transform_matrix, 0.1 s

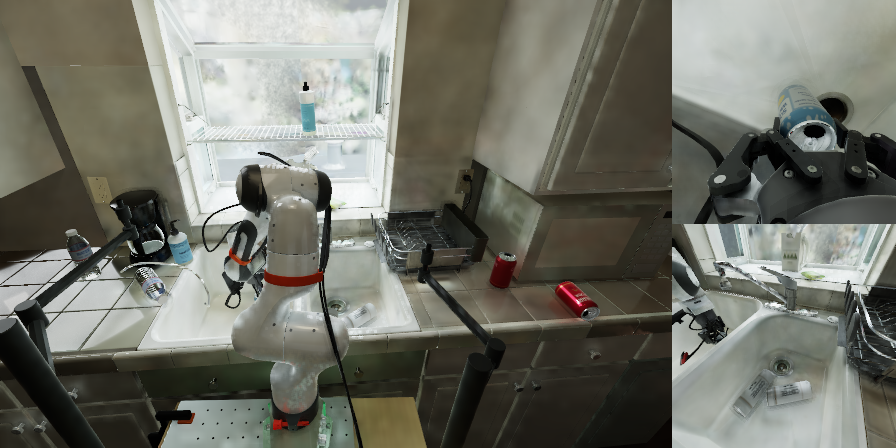R 459 174 -121, 3 -17 -99, 87 48 -6, 67. Camera -478 -87 735, 88 -2 -48, -3 -100 0
matrix: -0.486 0.874 0.029 0.459 0.859 0.483 -0.166 0.174 -0.159 -0.056 -0.986 -0.121; gripper: 0.067

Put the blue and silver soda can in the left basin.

matrix: -0.475 0.879 0.046 0.462 0.867 0.477 -0.143 0.184 -0.148 -0.028 -0.989 -0.150
